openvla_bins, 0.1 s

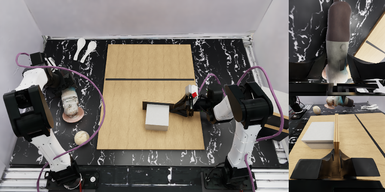R 129 55 1040, -99 -1 15, 9 -85 51, 13. L -350 -29 1064, 13 8 99, 84 -54 -7, 74. Camera 953, 0 -51 -86

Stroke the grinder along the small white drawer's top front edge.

128 128 128 128 128 128 0 128 128 130 128 128 128 92
